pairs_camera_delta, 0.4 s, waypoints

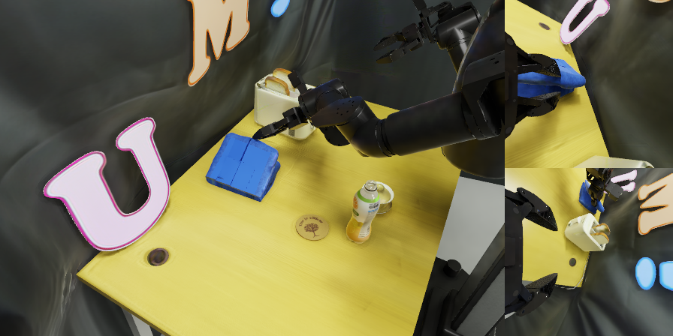R 426 -392 1375, -81 35 46, 14 -66 74, 92. L 18 -99 1253, -83 38 42, 42 -10 90, 33. Camera 874, 0 -74 -67

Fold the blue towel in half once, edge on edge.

L: position x=+30 y=-38 z=-48 rotation rx=+6.7 ry=+3.0 rz=-3.0 grip=+41
